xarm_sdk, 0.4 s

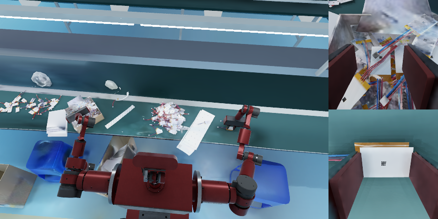R 561 -546 26, 0 -1 -100, -6 -100 1, 42. L 547 692 132, 57 52 -63, 67 -74 0, 41. Camera -136 -41 1335, 53 3 -84, 8 -100 1
right.set_servo_cartesian([561.0, -545.6, 26.4, 179.7, 0.1, -3.5])
right.set_gripper_position(384)
left.set_servo_cartesian([547.1, 691.6, 132.0, 179.9, -50.8, 42.2])
left.set_gripper_position(381)

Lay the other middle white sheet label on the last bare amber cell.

right.set_servo_cartesian([562.1, -545.6, 21.4, 179.8, 0.1, -3.4])
right.set_gripper_position(353)
left.set_servo_cartesian([546.9, 691.6, 131.9, 179.9, -50.8, 42.3])
left.set_gripper_position(385)
